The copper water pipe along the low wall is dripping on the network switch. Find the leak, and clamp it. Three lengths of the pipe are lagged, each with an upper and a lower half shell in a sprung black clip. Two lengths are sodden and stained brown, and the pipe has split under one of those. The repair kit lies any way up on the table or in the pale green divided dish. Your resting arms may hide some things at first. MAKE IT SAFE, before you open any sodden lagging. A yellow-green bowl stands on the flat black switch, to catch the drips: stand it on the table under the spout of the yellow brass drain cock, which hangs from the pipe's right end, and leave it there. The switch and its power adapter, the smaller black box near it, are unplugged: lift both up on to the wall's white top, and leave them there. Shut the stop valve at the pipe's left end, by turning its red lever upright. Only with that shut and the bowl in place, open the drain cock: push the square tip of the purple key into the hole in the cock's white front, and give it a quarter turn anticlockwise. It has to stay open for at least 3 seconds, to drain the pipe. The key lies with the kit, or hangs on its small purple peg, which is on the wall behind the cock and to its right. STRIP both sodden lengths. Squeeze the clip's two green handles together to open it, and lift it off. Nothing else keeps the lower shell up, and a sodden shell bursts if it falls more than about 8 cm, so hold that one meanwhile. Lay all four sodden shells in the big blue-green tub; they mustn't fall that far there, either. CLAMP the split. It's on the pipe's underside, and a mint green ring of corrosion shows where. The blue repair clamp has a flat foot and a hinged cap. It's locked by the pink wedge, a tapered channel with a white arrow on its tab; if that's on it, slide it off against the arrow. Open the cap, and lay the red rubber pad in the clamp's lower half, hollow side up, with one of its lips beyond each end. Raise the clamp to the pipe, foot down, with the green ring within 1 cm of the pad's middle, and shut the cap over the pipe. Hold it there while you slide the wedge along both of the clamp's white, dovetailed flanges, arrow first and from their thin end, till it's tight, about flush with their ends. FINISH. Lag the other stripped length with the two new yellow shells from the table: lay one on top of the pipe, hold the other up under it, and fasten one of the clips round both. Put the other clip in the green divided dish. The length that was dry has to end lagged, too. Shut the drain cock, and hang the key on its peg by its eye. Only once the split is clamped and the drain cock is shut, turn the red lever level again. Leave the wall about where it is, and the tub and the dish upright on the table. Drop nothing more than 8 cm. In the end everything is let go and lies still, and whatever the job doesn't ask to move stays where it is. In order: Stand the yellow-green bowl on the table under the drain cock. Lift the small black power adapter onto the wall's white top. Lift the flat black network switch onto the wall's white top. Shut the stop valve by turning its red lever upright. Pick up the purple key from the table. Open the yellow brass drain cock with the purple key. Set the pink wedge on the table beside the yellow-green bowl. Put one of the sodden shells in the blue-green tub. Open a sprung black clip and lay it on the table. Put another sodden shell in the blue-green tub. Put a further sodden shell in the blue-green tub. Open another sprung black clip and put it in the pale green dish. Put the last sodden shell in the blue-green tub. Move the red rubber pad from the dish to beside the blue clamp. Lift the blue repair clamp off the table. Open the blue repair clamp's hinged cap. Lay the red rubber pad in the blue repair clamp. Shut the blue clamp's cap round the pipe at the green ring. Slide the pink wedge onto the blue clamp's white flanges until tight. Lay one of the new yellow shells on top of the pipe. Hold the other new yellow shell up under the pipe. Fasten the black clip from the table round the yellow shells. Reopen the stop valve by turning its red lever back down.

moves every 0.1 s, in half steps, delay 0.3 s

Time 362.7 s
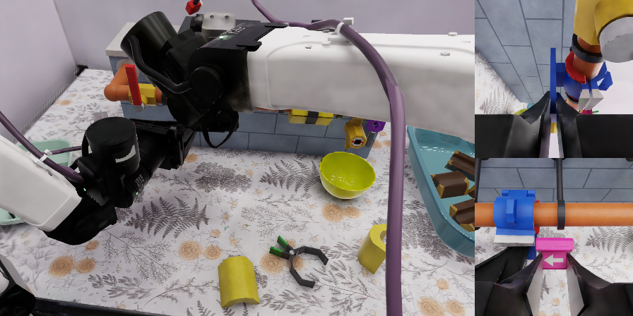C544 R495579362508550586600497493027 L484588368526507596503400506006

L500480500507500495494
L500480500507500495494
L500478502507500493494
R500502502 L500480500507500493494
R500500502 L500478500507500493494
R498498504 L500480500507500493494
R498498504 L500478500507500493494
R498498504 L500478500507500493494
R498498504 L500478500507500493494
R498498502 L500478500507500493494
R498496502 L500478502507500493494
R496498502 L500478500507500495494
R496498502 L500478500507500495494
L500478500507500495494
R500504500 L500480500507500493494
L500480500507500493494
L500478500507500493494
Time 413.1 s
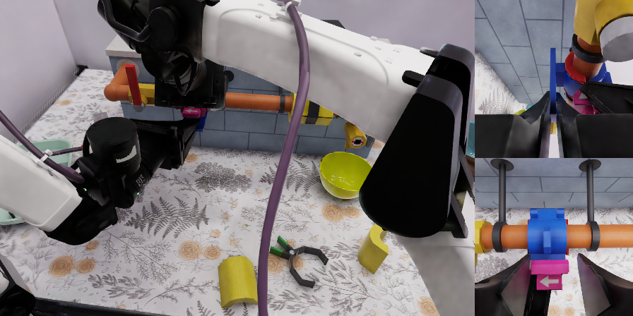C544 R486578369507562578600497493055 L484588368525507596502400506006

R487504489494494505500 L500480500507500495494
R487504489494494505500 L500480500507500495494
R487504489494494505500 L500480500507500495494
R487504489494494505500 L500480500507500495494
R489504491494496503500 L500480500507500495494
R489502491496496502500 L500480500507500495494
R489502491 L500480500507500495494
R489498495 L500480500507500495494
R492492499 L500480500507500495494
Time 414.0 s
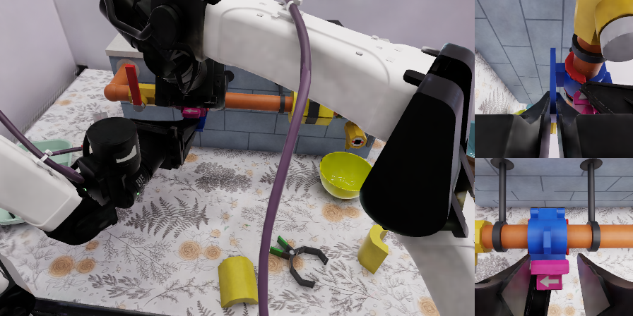C544 R486578368506563577600498494054 L484588368525507596502400506006

R492490501 L500480500507500495494
R492488501504500504500 L500480500507500495494
R494488503504500504500 L500480500507500495494
R496488504504502504500 L500480500507500495494
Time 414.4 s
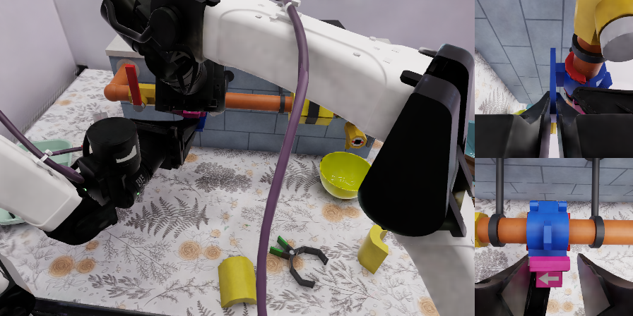C544 R486580367505566575600497496054 L484588368525507596502400506006

R496488504504502504500 L500480500507500495494
R496488504 L500480500507500495494
R496488504 L500480500507500495494
R496488504504502504460 L500480500507500495494
R496490504504502504460 L500480500507500495494
R504488504504502500460 L500480500507500495494
R506490501504500500460 L500480500507500495494
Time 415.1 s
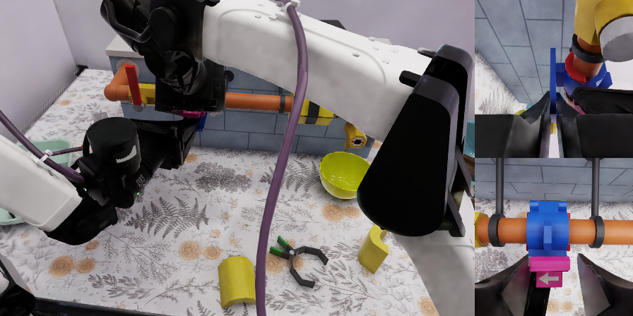C544 R486580367505566575600498496049 L484588368525507596502400506006

R506490501504500500460 L500480500507500495494
R506490501502502500460 L500480500507500495494
R506490501 L500480500507500495494
R506490501 L500480500507500495494
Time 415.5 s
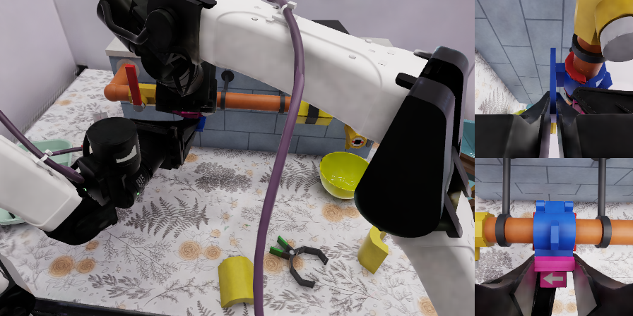C544 R485580367504566575600499496040 L484588368525507596502400507006

R506490499 L500480500507500495494
R506490499 L500480500507500495494
R506490499 L500480500507500495494
R506492499 L500480500507500495494
R506492499 L500480500507500495494
R506492499 L500480500507500495494
R506492499 L500480500507500495494
R504492500 L500480500507500495494
R504492500 L500480500507500495494
R504492500 L500480500507500495494
R504494500 L500480500507500495494
R504492500 L500480500507500495494
R504494500 L500480500507500495494
R502496502 L497498494502502500494
R500498502 L495518489498502502494
L496528484496502502494
L496538482493502505494
L499524490496502502514
L500510500498502500509
R500498502500500500522 L494520481496502502508
R500498502500500500522 L489536457491504505500
R500498502500500500521 L483542438491504507500
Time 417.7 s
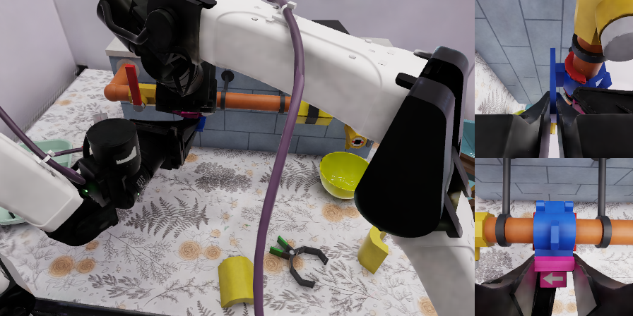C544 R484580367504566575600499496040 L484587368525505597501400505011

R484504502497496506500 L475544422491502507500
R480512500495494509500 L474554414489504509500
R482514500495494507500 L474566418485504512500
R482518498495494507500 L482552446487504508500
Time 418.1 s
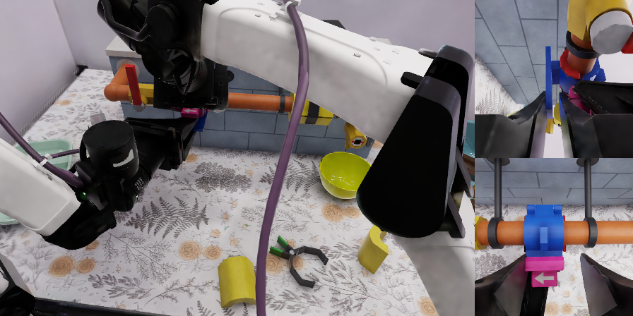C544 R487578368508563577600496493062 L483586366524504597501400504015

R482518498495494507500 L491542473489502507500
R482498484494496505500 L492580485478502521500
R486478469494496503500 L499610488471504529500
R491460459 L500622486468506534500
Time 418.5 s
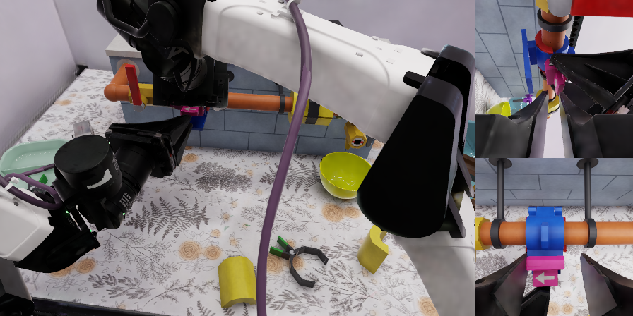C544 R487577368507563577600497494062 L481578358524493597490401495015

R493458453 L502626486466506536500
R493492457493500495500 L502630486464506538500
R496526468491500489500 L502630486464506538500
R500554482488502485500 L502630486466506538500
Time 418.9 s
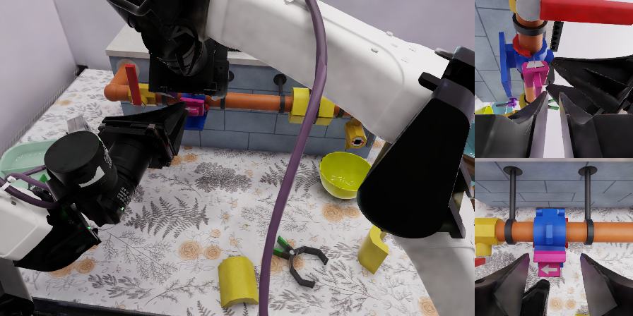C544 R486569366502562578600502495062 L480573358522488597485402491015

R501554492490504485500 L503622488468506538500
R499552494490504487500 L505604489472506533500
R496548496493502489500 L505572493479504525500
R496538496495502493500 L504552496484504518500
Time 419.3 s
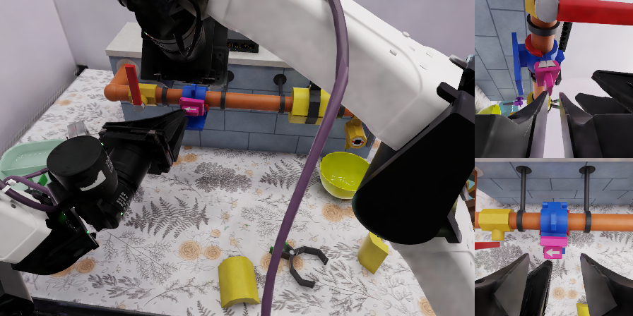C544 R485564362500562578600504496062 L480579358522493597489401495015

R496516496 L502540498488502516500
R498504496 L498530498491500511500
L496520500493500507500
L496510500
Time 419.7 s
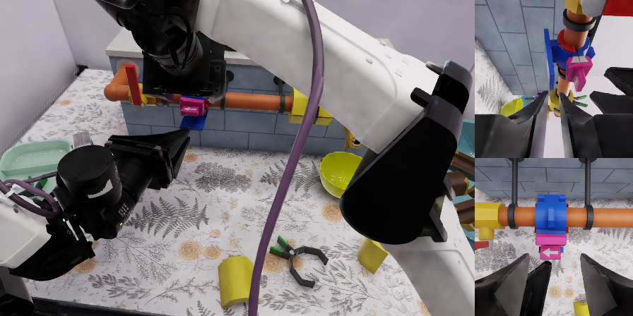C544 R485570362504565576600499495062 L481587356525502597497400503015

R502498504
R502498504 L498498502
R502498504 L498496502
L498496502
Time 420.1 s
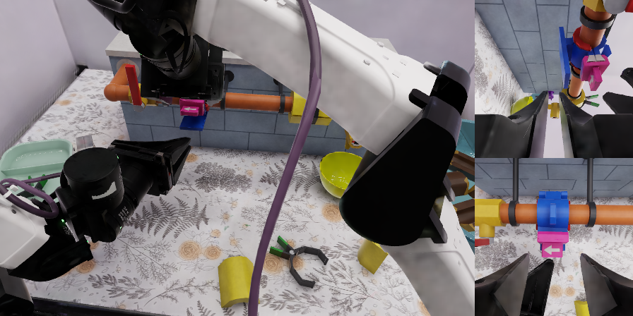C544 R485570361504565576600499495062 L481590356526507596502400507015

L498496502
R500494502 L498494502
R500492502 L498494502
R500494502 L498494502
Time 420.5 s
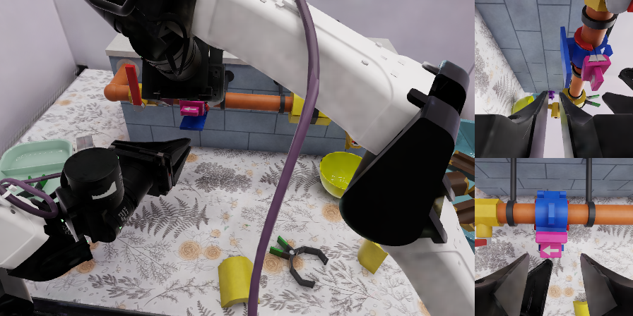C544 R485571361505565576600498495062 L481590356526507596502400507015

R500490502 L498496502
R502490502
R502490500
R502490500
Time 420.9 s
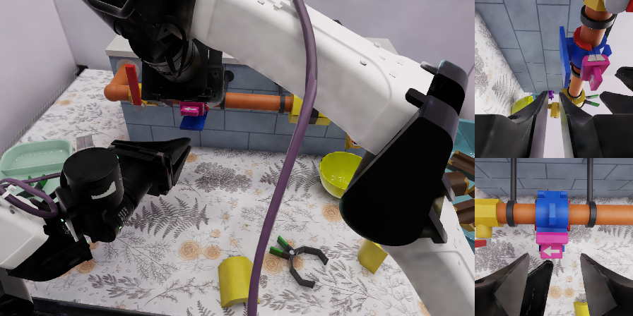C544 R485571361505565576600498495062 L481590356526507596502400507015

R500492498
R502492500
R513488494500496502500
R529486491499490506500
R548490478498480504500
R556490475499472508500
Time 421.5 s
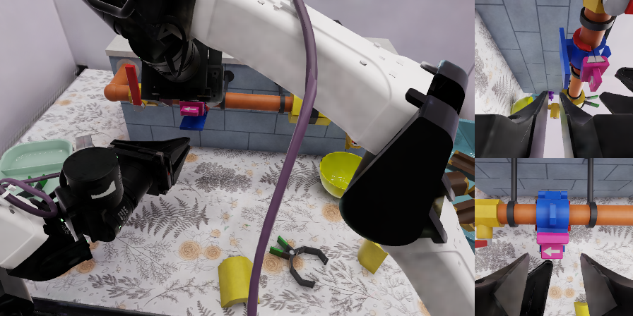C544 R485571361505565576600498495062 L481590356526507596502400507015

R563496473499460508531
R565510468497450506531
R580530457492438503523
R589538448490428503500
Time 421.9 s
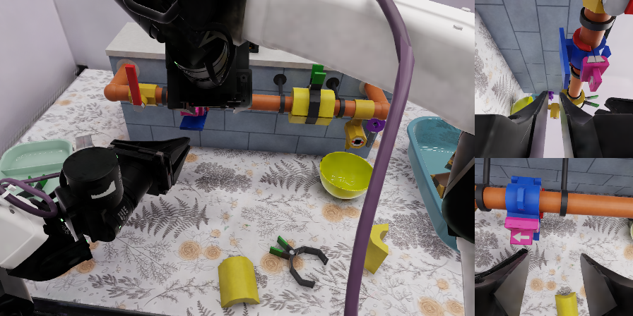C544 R496570356502566575600496502066 L481590356526507596501400507015

R598546440490420503500
R595548437490414503500
R595560431488410501500
R594574423484408498500
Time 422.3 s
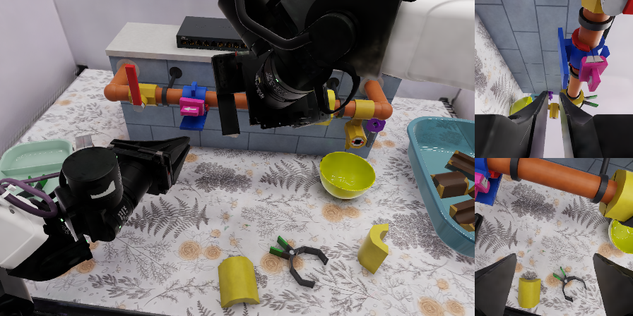C544 R516574348486570570597495524092 L481590356526506596501400506015

R592584421484406498500
R587588417484406500500
R579586416484408502500
R571584415482410504500
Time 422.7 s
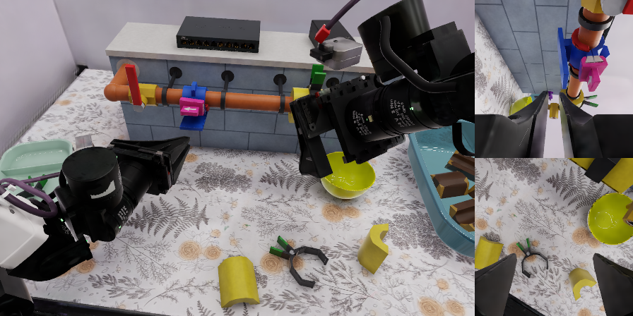C544 R540581338467573560586497552092 L481590356526506596501400506015

R557580417483414508500
R549578418483418512500
R535578423483426514500
R524574431485436514500
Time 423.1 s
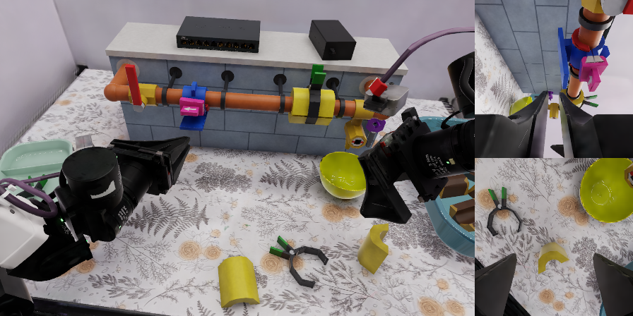C544 R559592330455578544567496574092 L481590356526507596501400506015

R495558458494450515500
R474542483500462516500
R461524494500474518500
R464512498498484518500
